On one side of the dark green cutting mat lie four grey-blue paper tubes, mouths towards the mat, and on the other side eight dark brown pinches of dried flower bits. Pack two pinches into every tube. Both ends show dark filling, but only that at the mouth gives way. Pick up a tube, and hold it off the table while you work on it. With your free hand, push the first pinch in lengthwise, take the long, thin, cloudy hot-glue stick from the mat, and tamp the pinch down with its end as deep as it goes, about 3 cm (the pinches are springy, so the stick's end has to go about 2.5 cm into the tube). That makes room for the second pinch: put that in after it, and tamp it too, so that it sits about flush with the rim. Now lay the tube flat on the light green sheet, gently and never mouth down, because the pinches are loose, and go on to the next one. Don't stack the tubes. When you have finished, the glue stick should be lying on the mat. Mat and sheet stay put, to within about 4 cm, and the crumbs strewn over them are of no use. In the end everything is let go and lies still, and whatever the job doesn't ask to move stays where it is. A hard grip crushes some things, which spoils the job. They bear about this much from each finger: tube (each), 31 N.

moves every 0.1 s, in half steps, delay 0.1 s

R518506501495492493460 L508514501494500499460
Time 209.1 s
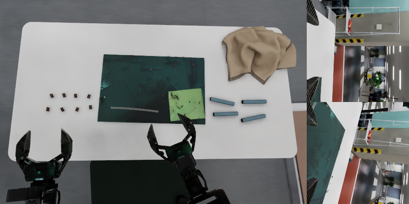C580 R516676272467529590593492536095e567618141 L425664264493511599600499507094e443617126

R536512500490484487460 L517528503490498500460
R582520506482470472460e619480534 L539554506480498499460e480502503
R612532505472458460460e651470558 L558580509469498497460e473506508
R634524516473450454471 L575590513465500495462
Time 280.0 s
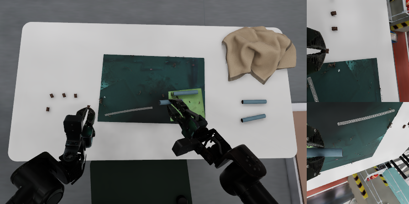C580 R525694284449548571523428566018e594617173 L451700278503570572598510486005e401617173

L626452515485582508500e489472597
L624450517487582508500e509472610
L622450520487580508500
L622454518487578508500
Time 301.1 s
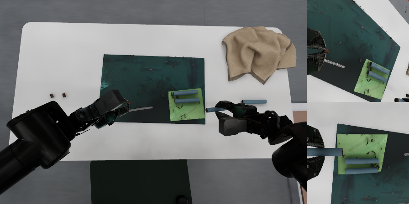C580 R570696277472589535496462592018e614598182 L490689281550582528544504410005e404605207

R374494511534510525500 L594470504493550509500
R374496509532508525500 L563492504495530507500
R374498511532510523500 L542504510499512504500
R386498509530510522500 L523508507
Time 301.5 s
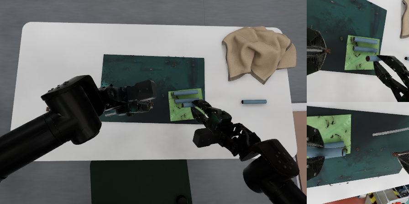C580 R545694282461571559510439579018e606608175 L508685280551586508515500401005e417598223

R394500506525508520500 L514506502
R428502505518504513500 L507504503
R448500504512502510500
R481498505507502505500
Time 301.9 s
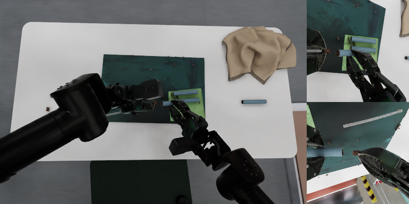C580 R527694283457554572522429567018e595616171 L510686281551586507514500401005e420599224

R492498501
hold
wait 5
L508504497
L514508496
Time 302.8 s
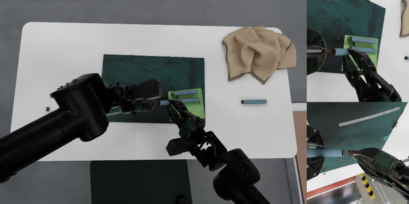C580 R525694284456552573523428565018e593617171 L511686281551586507514500401005e421599224

L519512495
L520514499
L520510499
L516508500
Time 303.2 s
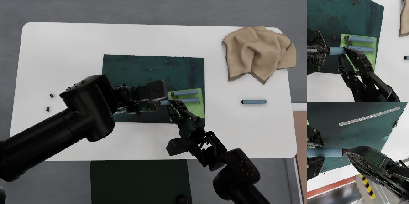C580 R525694284456552573523428565018e593617171 L515688281551586508514500401005e424600224

L510506498
L504504497
hold
hold
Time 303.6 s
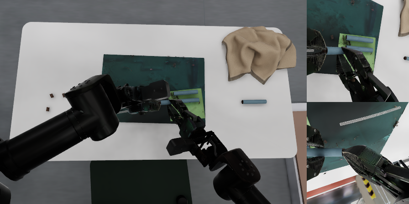C580 R526694284457552573523428565018e593617172 L516689281551586508515500401005e426600225

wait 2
L500500498500500500517
L500500498500500500517
L500498498500500500513
L498498500500500500506
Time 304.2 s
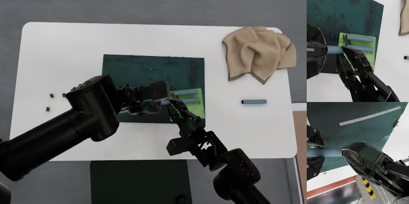C580 R526694284457552573523428565018e593617172 L516689280550586507514500401019e426600224

L494496503
L490494502
L476490500
L461486498
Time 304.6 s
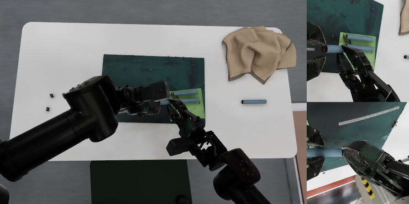C580 R525693284456552573523428565018e593617172 L515689280551586507514500401021e424600224

L443498499500498498500
L437510496501500494500
L432540494502498486500
L439560495503498481500
